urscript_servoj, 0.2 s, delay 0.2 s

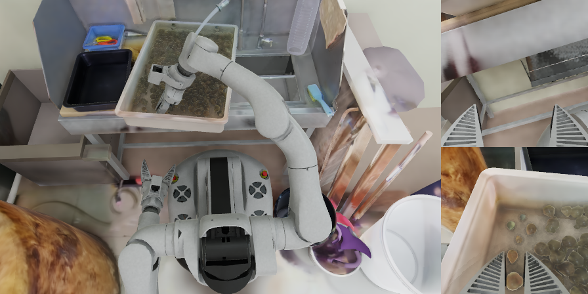R joints 41 6 -112 -48 84 -49 66, 492 230 856, -7 53 -85, 99 -3 -10, 30. L joints 156 -2 -7 -168 14 25 -12, 364 261 647, 93 0 -36, -10 -96 -28, 119. Camera -128 17 1710, 47 -2 -88, -5 -100 0
servoj([0.7123, 0.1086, -1.9508, -0.8451, 1.4688, -0.8532, 1.1585]) # right
rq_move(191) # right
servoj([2.7181, -0.0269, -0.1268, -2.9368, 0.2402, 0.4408, -0.2061]) # left
rq_move(3) # left

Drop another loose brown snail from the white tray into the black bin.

servoj([0.6975, 0.1176, -1.9425, -0.8488, 1.4782, -0.8513, 1.1351]) # right
rq_move(184) # right
